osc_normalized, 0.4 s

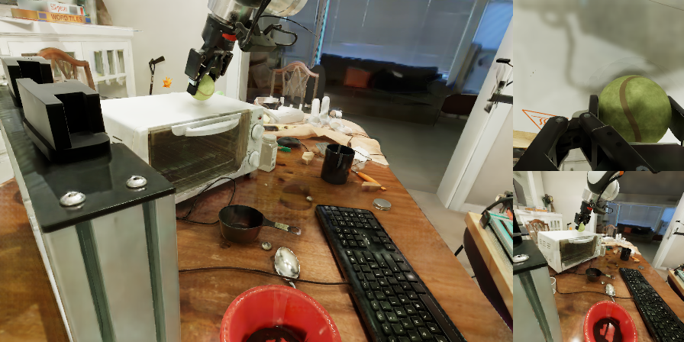R 815 -35 236, 37 0 -93, 4 100 1, 65. Camera 433 566 375, 30 -85 -44, -92 -38 10

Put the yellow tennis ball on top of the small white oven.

[0.006, -0.002, -0.005, 0.006, 0.000, -0.003, 0.43]
